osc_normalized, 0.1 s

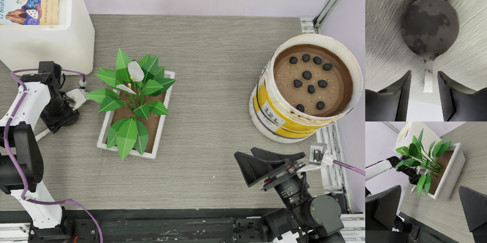R 169 -188 319, 88 47 -3, 30 -60 -74, 89. L 326 371 31, -5 8 -100, -79 -62 -1, 36. Camera 3 0 1054, 31 -4 -95, -1 -100 4

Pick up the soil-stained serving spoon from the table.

[0.000, 0.000, 0.000, 0.000, 0.000, 0.000, -1.00, 0.000, 0.000, 0.000, 0.000, 0.005, 0.000, 0.20]
